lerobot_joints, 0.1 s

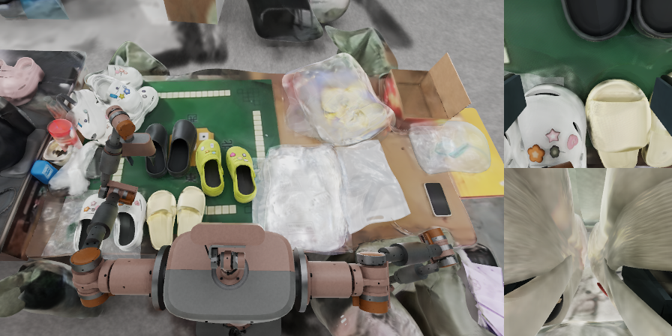R joints -68 31 -24 -79 -25 2 18, 30 -556 296, -3 27 -96, 95 31 6, 43. L joints -143 -79 112 -108 -51 148 -53, 462 385 872, -2 0 -100, 2 -100 0, 78. Camera -141 -40 1900, 49 -1 -87, 1 -100 2
{"right_j1.pos": -68.2, "right_j2.pos": 30.8, "right_j3.pos": -24.1, "right_j4.pos": -79.4, "right_j5.pos": -24.5, "right_j6.pos": 2.4, "right_j7.pos": 18.1, "right_grip.pos": 54, "left_j1.pos": -143.2, "left_j2.pos": -78.5, "left_j3.pos": 112.3, "left_j4.pos": -107.7, "left_j5.pos": -51.5, "left_j6.pos": 148.1, "left_j7.pos": -52.7, "left_grip.pos": 100}

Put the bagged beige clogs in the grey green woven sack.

{"right_j1.pos": -70.4, "right_j2.pos": 30.7, "right_j3.pos": -21.3, "right_j4.pos": -78.7, "right_j5.pos": -25.4, "right_j6.pos": 2.1, "right_j7.pos": 18.0, "right_grip.pos": 93, "left_j1.pos": -143.2, "left_j2.pos": -78.5, "left_j3.pos": 112.3, "left_j4.pos": -107.7, "left_j5.pos": -51.5, "left_j6.pos": 148.1, "left_j7.pos": -52.7, "left_grip.pos": 100}
